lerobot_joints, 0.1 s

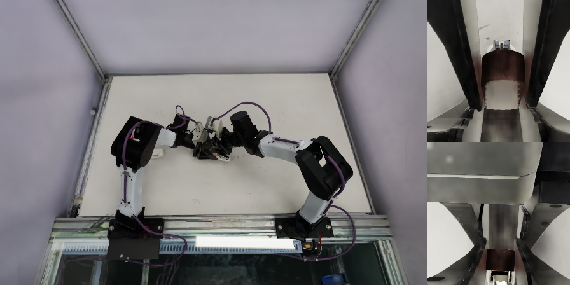R joints 38 101 55 6 -32 -21, 297 25 74, 20 82 -53, 97 -25 -3, 22. L joints -22 123 58 10 79 53, 293 13 21, -27 -95 -17, -96 28 1, 27. Camera -161 10 946, 48 1 -88, 0 -100 -1
{"right_j1.pos": 38.1, "right_j2.pos": 100.6, "right_j3.pos": 54.8, "right_j4.pos": 6.4, "right_j5.pos": -32.2, "right_j6.pos": -21.0, "right_grip.pos": 26, "left_j1.pos": -22.4, "left_j2.pos": 122.9, "left_j3.pos": 58.4, "left_j4.pos": 9.5, "left_j5.pos": 79.1, "left_j6.pos": 53.2, "left_grip.pos": 31}

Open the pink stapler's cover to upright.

{"right_j1.pos": 38.0, "right_j2.pos": 100.5, "right_j3.pos": 54.8, "right_j4.pos": 7.8, "right_j5.pos": -32.5, "right_j6.pos": -20.9, "right_grip.pos": 23, "left_j1.pos": -22.2, "left_j2.pos": 123.0, "left_j3.pos": 58.9, "left_j4.pos": 8.8, "left_j5.pos": 79.1, "left_j6.pos": 53.9, "left_grip.pos": 20}
